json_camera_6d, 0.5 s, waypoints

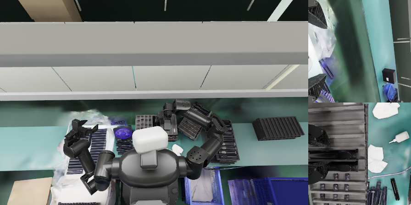R 42 163 1271, -22 48 85, -98 -9 -20, 30. L -479 153 1265, 29 -40 87, 94 31 -17, 92. Camera 1440, 1 -47 -88
{"right": {"position": [0.042, 0.163, 1.271], "rotation": [0.019, 0.873, -0.488, -0.976, -0.089, -0.198], "gripper": 0.030}, "left": {"position": [-0.479, 0.153, 1.265], "rotation": [0.202, -0.864, -0.462, 0.936, 0.308, -0.168], "gripper": 0.092}}

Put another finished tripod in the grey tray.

{"right": {"position": [0.138, 0.121, 1.271], "rotation": [-0.449, 0.778, -0.440, -0.870, -0.493, 0.015], "gripper": 0.036}, "left": {"position": [-0.479, 0.153, 1.265], "rotation": [0.202, -0.864, -0.462, 0.936, 0.308, -0.168], "gripper": 0.092}}
